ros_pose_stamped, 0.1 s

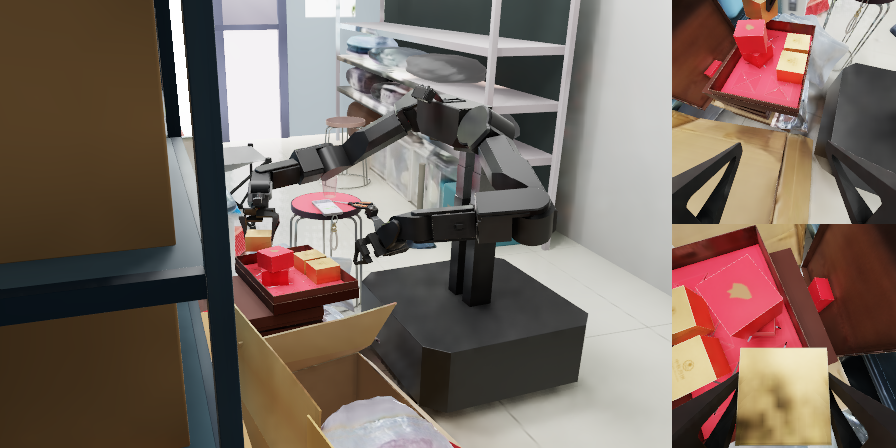R 582 -144 104, 20 56 -81, 95 -31 2, 80. L 366 247 165, 24 -65 -72, -94 -33 -2, 99. Camera 989 1685 829, -32 -88 -34, -94 34 0
right_pose: {position: {x: 0.5821, y: -0.1443, z: 0.1044}, orientation: {x: -0.768, y: -0.559, z: -0.257, w: 0.176}}
right_gripper: {position: 0.0796}
left_pose: {position: {x: 0.3657, y: 0.2475, z: 0.1650}, orientation: {x: 0.754, y: -0.541, z: 0.310, w: 0.207}}
left_gripper: {position: 0.0991}

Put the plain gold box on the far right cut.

right_pose: {position: {x: 0.5758, y: -0.1381, z: 0.0662}, orientation: {x: -0.774, y: -0.556, z: -0.241, w: 0.185}}
right_gripper: {position: 0.0774}
left_pose: {position: {x: 0.3659, y: 0.2472, z: 0.1649}, orientation: {x: 0.754, y: -0.541, z: 0.310, w: 0.208}}
left_gripper: {position: 0.0997}
